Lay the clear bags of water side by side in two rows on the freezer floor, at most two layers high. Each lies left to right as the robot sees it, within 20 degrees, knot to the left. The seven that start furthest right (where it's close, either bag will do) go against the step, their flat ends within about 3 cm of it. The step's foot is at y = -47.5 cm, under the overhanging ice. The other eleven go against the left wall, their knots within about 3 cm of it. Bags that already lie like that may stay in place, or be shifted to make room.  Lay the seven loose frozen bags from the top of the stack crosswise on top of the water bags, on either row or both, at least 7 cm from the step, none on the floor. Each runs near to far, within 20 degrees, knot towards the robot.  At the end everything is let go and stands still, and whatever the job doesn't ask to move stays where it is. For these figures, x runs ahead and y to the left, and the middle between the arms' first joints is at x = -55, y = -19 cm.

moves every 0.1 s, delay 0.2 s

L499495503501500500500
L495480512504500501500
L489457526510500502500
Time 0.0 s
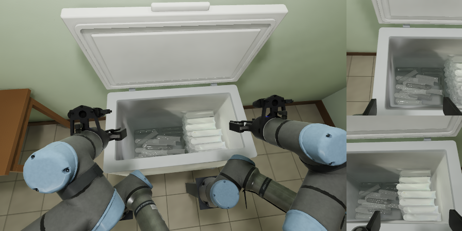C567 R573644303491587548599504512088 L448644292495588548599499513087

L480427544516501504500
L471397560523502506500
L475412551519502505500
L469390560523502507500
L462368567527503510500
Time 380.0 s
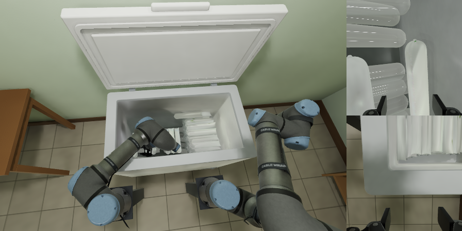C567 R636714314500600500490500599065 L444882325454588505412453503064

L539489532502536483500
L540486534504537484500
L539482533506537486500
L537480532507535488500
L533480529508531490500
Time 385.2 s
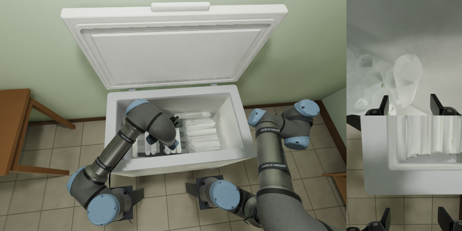C567 R636714314500600500490500599065 L528820375570530565495411546059

L512508512498501499504
L513509513499500500505
L514510514499500500505
L515510514499500500505
L516510515
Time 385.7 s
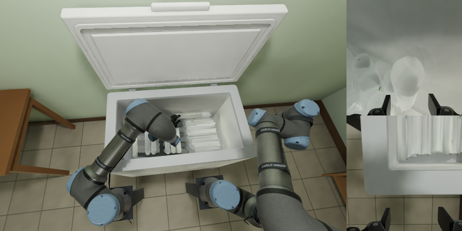C567 R636714314500600500490500599065 L531821378570531564495413549056

L516510514
L513509512
L511508509
L509507507
L507507506
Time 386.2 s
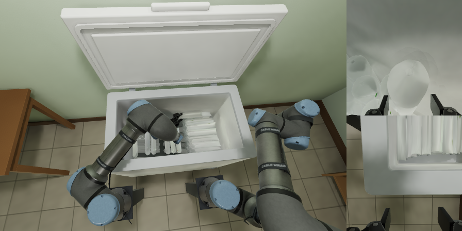C567 R636714314500600500490500599065 L537824383570531564494413549059

L507506506
L506506505
L504504505
L502502504
L501501503500500501493
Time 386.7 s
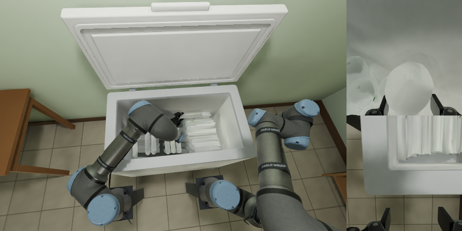C567 R636714314500600500490500599065 L539825385570531564494413549059

L500500502500500501493
L499501501500500501460
L499500501500500500460
L499500501500500500460
L499500501500500500460
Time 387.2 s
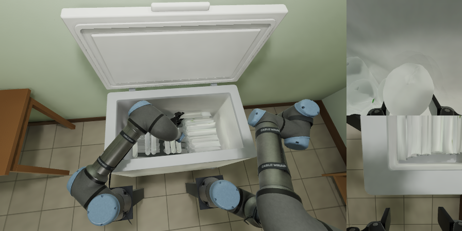C567 R636714314500600500490500599065 L539825386570532564495413549053

L499500501500500500460
L500500501500500500460
L500500500500500500460
hold
hold
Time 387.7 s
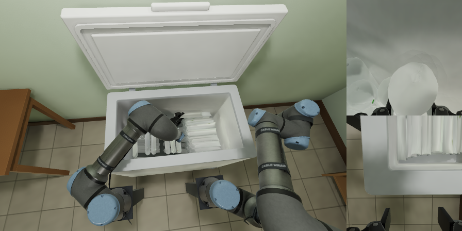C567 R636714314500600500490500599065 L539825386570532564495413549045

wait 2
L500495497500499505490
L499490494499498511490
L499488494499497513490
L499484493498497515490
L499482494498497515490
L498480494498497515490
L499481495498497513490
L499480495498497514490
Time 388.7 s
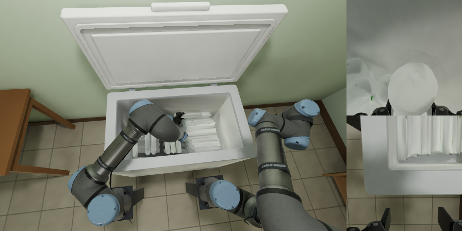C567 R636714314500600500490500599065 L539821385564541565505414550045

L499479495498497514490
L499477495498497515490
L499480496498497513490
L499480496498497513490
L498479496498497514490
